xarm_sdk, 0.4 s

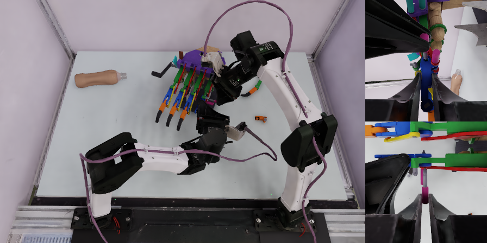R 343 -85 224, 6 60 -80, 92 -34 -18, 9. L 328 -32 214, 99 -11 -6, -6 2 -100, 14. Camera -174 18 958, 51 2 -86, 2 -100 -1
right.set_servo_cartesian([343.5, -84.8, 223.9, -167.0, -34.7, 62.0])
right.set_gripper_position(85)
left.set_servo_cartesian([327.7, -32.0, 213.6, -93.4, 1.0, -96.6])
left.set_gripper_position(137)

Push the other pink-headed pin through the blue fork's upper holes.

right.set_servo_cartesian([345.4, -82.6, 222.1, -167.0, -34.6, 62.0])
right.set_gripper_position(0)
left.set_servo_cartesian([327.7, -32.0, 213.5, -93.4, 1.0, -96.6])
left.set_gripper_position(0)
